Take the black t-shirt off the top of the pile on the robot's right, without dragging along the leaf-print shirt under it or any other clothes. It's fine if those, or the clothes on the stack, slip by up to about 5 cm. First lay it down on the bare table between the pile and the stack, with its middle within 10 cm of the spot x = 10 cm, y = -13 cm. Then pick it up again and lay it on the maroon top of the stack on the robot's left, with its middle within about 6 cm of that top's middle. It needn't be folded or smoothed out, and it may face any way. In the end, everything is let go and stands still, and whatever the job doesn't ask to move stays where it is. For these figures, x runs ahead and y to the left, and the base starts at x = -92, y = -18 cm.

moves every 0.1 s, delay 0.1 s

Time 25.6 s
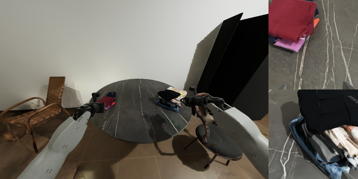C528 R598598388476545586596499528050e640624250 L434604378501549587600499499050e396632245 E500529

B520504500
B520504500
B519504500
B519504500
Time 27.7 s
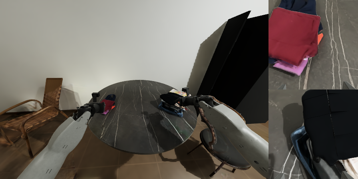C529 R591609393470554579594502535050e642622257 L435607374500549587600499501050e399635240 E500529

R494497532496498497500
R495496522498498498500e504476522
R494497516498498498500e505477517
R497497515498499498500
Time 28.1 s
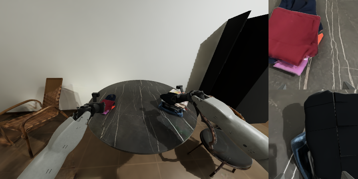C529 R587610402469559574592501538050e642614267 L435607374500549587600499501050e399635240 E500529

R499498516498499499500
R497496514499499500500e503481513
R494498510499499499500e506478511
R497496508499499499500
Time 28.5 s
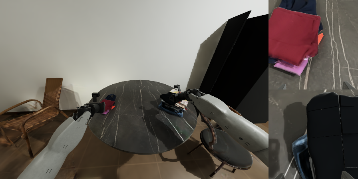C529 R584613406468563571591501541050e643608272 L435607374500549587600499501050e399635240 E500529

R504490510
R502493510500500499500
R497500507e505480508
R496500506e508477507
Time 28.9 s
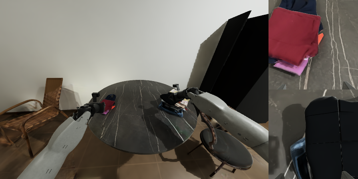C529 R584612410468564570591500541050e644604275 L435607374500549587600499501050e399635240 E500529

R500493504
R508485505
R506490504
R502498501
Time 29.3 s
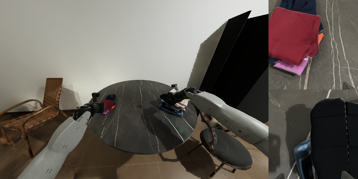C529 R583612410468564570591501542050e645599276 L435607374500549587600499501050e399635240 E500529

hold
hold
hold
hold
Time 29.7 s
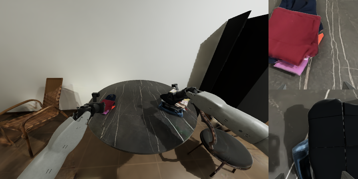C529 R583612411468564570591500542050e645599277 L435607374500549587600499501050e399635240 E500529

R497503504502500493500
R493507508505500486500
R489508509507499483500
R486505510508498484500e497488511
R488503510508499484500e497485512
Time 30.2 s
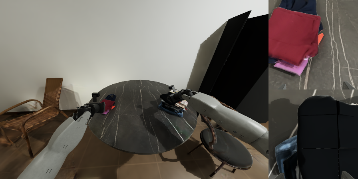C529 R584616413479565574590483540050e644599278 L435607374500549587600499501050e399635240 E500529

R490498510508500484500
R492494512509500484500
R489501511508499484500
R487509509506499485500
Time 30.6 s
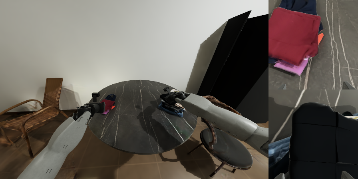C529 R580618417496558581581455536050e642595282 L435607374500549587600499501050e399635240 E500529

R487509509506499487500e491492512
R495510509504500491500e495491510
R500506511503500495500
R505500514503500498500
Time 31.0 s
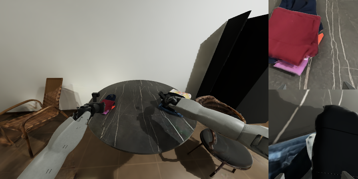C529 R575626418503554584572441536050e638595286 L435607374500549587600499501050e399635240 E500529

R506509512
R503510505499500500460
R500504502499500500460
R497501500500500500464
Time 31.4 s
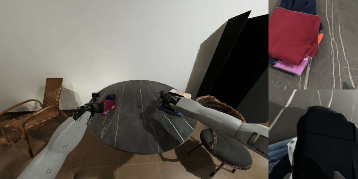C529 R579627424505551586572438533026e637594287 L435607374500549587600499501050e399635240 E500529

R498500500500500500484
R499501499500500500491e501496501
R499500499500500500491
R499500500499500500491
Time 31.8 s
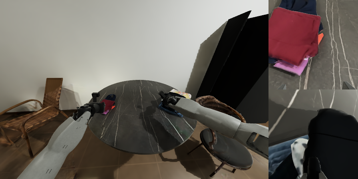C529 R578628423505551586571438533010e637594288 L435607374500549587600499501050e399635240 E500529

R502480502499500502491
R505464503499500503491
R507452504499501507491
R510450505498503510491
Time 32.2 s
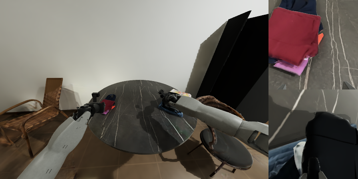C529 R577621423502554584574442535010e637591288 L435607374500549587600499501050e399635240 E500529

R511456503495503514491
R508462501494503516491
R507462502494503517491e506479503
R509463502493503517491e505476504
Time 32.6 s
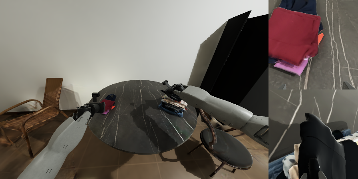C529 R578604424492559580585462536010e639586289 L435607374500549587600499501050e399635240 E500529

R511456504494503517491
R511453505495504517491
R506456502494504516491
R501460498494504513491e501477505
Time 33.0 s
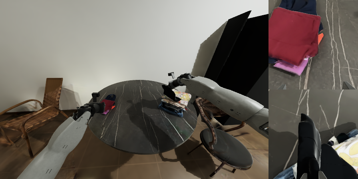C529 R582588425481564575593487535010e640579290 L435607374500549587600499501050e399635240 E500529

R493456495497504509491e504465504
R488445492499505505491
R484431489502505503491
R479428486503504501491e501452504
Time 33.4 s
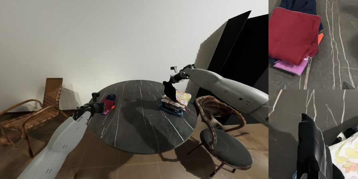C529 R580575422479567571596500528010e641569292 L435607374500549587600499501050e399635240 E500529

R485455491e501466502
R494478496e500482501
R501493500
R503502501
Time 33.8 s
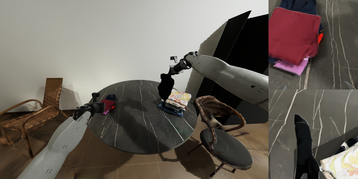C529 R574558419479564574596500527010e641559293 L435607374500549587600499501050e399635240 E500529

R503503501
R503502501
R503500501
R502500501
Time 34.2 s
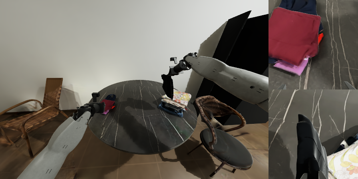C529 R574560419480565573596500527010e641559293 L435607374500549587600499501050e399635240 E500529

hold
hold
hold
R498513496500505500491
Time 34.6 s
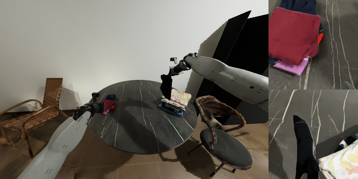C529 R574560419480565573596500527010e641559293 L435607374500549587600499501050e398634240 E500529

R496527491500509500491
R490539487499509500491 Le481483499
R489535490498505500491e505499496 Le474477498
R485531493499503500491e502493499 L498499500
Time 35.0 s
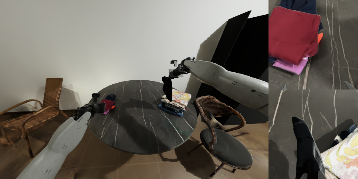C529 R575568417490564576599500514010e642562292 L437608373501550587600498500050e397633240 E500529

R481519493501504500491 L493493502
R478509494503505500491 L501499501e479478500
R470518494 L505506499e472471498
R462526495e487502511 L498503498
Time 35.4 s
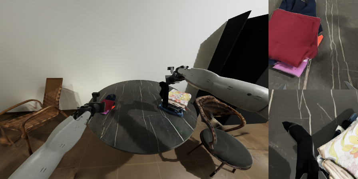C529 R572576415496564577600499506010e642562292 L436606374500548588600498501050e392629240 E500529

R460530495e486501512 L490492501502498501500
R471519496 L500496501e481476501
R471507498 L507508499e478473500
R469509498 L499505498
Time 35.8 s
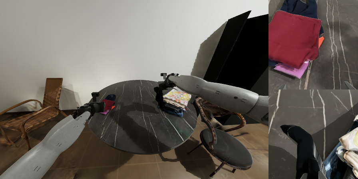C529 R558588414495565575600499507010e637564296 L437608374501549587600498500050e386622240 E500529

R464520497 L492493501
R470519496 L500498501e487481502
R468520495e485500511 L504506499e486479501
R467519496e483498512 L499502499
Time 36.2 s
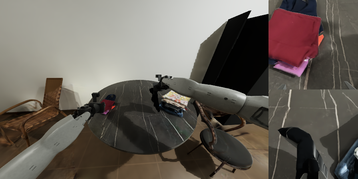C529 R548593413495565576600500507010e631566300 L436608373500549587600499500050e382617239 E500529

R464514497 L495493501
R470507498
R469512497 L503505499e491486501
R468517497 L502504499e491484502
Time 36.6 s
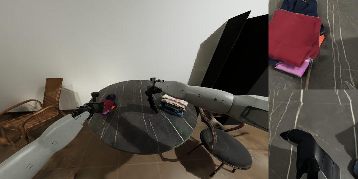C529 R536598411494564576600500508010e625566304 L435607374500548588600499501050e379613239 E500529

R464521497 L498498500
R471517496 L497493502
R469520495e480503509 L501501500
R469521496e478504510 L502504499
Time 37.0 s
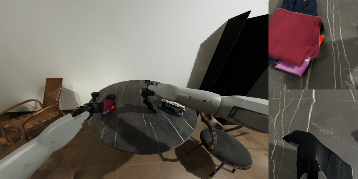C529 R525603411494564576600500508010e617569307 L435606374500548588600499501050e377610239 E500529

R466521498 L501503499e494490501
R474514498 Le494488501
R471517496 L498497500
R471524496 L499497501
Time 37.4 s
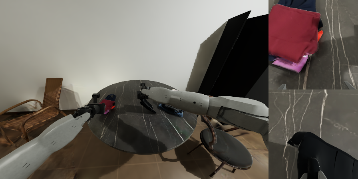C529 R516609410494564576600500508010e610571310 L435608373500549587600499501050e376608239 E500529

R470530497
R477525496 L501502500
R474525494
R473525496 Le496493501
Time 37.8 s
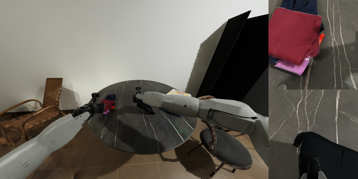C529 R507618409494565576600499508010e602575312 L435607374499548588600499501050e376608240 E500529

R472529498 Le496492501
R477520496 L498498500
R476525494 L499497500
R477529496
